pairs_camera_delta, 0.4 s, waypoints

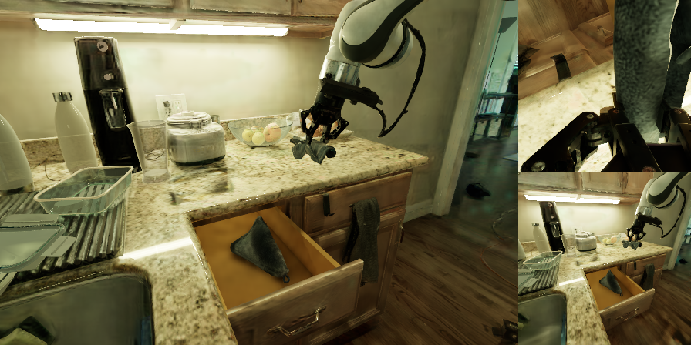R 153 -74 713, -23 89 38, -97 -19 -14, 32. Camera 314, -3 -93 -36

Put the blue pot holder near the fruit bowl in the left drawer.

position x=-98 y=+56 z=-152 rotation rx=+1.2 ry=+14.2 rz=+20.7 grip=-31
